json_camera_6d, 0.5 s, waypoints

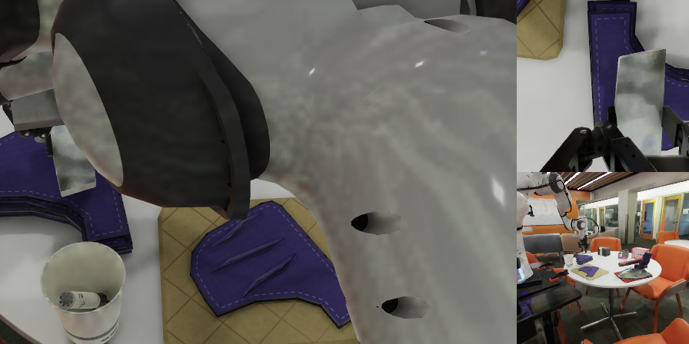R -224 -35 973, -11 60 79, -96 14 -24, 49. Camera 871, 8 -61 -79
{"arm": {"position": [-0.224, -0.035, 0.973], "rotation": [0.256, 0.787, -0.561, -0.960, 0.140, -0.241], "gripper": 0.049}}

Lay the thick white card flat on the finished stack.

{"arm": {"position": [-0.237, -0.024, 1.009], "rotation": [0.284, 0.773, -0.567, -0.956, 0.180, -0.232], "gripper": 0.010}}
